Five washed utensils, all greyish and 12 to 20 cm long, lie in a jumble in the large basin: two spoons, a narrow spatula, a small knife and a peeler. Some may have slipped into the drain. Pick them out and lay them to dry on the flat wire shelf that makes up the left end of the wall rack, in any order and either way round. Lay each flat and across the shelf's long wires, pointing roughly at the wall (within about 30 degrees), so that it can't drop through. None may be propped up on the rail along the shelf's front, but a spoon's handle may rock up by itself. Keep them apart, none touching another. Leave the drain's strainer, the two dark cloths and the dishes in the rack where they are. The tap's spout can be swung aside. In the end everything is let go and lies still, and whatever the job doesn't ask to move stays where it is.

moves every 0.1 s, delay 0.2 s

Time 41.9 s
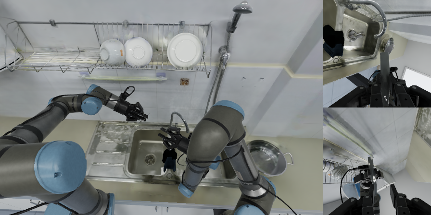C548 R498683374415495552468584456034 L480677392584553488554419522019

R529502507490500487500 L485477495505499507490
R548504509486500481500 L474457491509498512490
R531507504491500488500 L485477495504499507490
R544508506489500484500 L474456491509499511490
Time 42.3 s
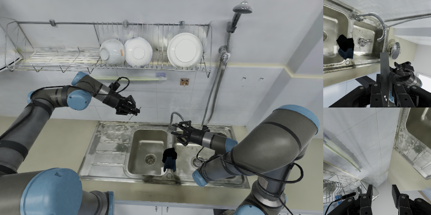C548 R516684379418529550492580440041 L469660388575567497566426514019

R527508504492500489500 L485477495505499506490
R546517503489500484505 L473457491509498511490
R551530500488500483505 L469453490509498513490
R568541499485500479505 L454436491513498518490
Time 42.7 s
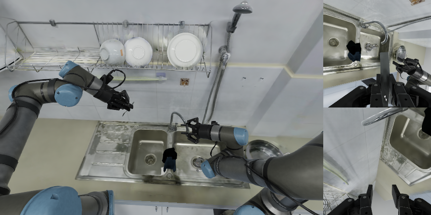C548 R529688381426550544506571430041 L462648385567574504574433509019

R566544498485500479500 L450440496512498517490
R566546497485501479500 L443445504510499516490
R567546498486501479500 L439447508509499515490
R564547498486501479500 L436449512508500516490
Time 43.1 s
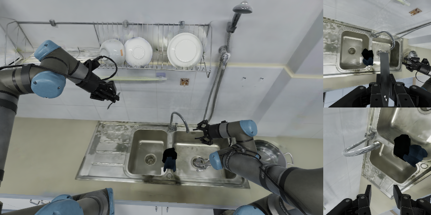C548 R552703381442574533523554419046 L447627382550585517586449503019

R560549498486500480500 L436451513508499516490
R545556498487501481500 L438452516507499515490
R533562498488501483500 L440454517507499514490
R514571499489502485500 L450464530506500512490
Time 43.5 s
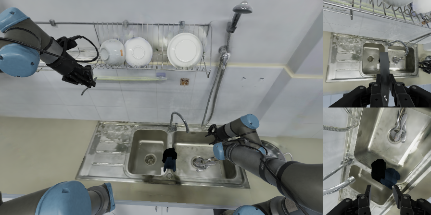C548 R574721381464591519533532411046 L424608386532591526594467499019

R503575500490502487500 L459473541506500511490
R495579501491502487500 L475488561504500509490
R494578500492501487500 L485495571503500507490
R495577501493501489500 L493503579502500506490
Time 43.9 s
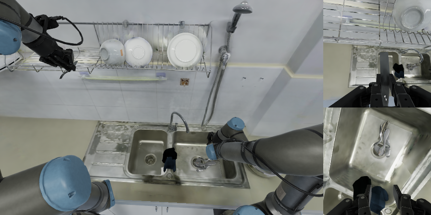C548 R580746381483598507536513407046 L406596397518593533598482497019

R496576500494501490500 L492503580502500505490
R498572500495502493500 L497506575502500505490
R498570500497502495500 L501509571502500504490
R500568500 L507515557
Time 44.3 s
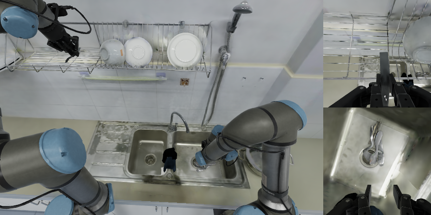C548 R578771381496600499535501406046 L402595421511593535599489497019

R500568500499501499500 L510519548
R501566500 L509521530
R500566500499501499500 L507521520
R501561500499501498500 L503517508
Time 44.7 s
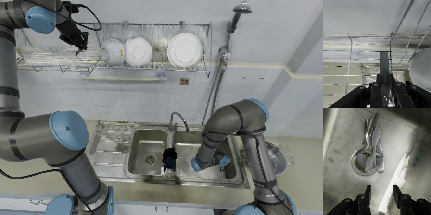C548 R578800381500600496533497406046 L404601445508593537600493497019

R501556500 L502513504
R500539500 L500506501
R500527500 L500502500
R500511500
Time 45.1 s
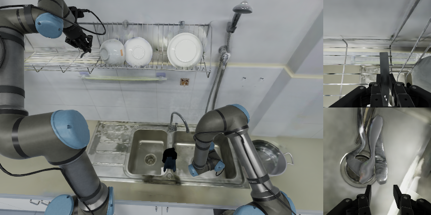C548 R578819381502600495532495406046 L405606448508593537600493497019

R500505501
hold
hold
R498505498 L500501502
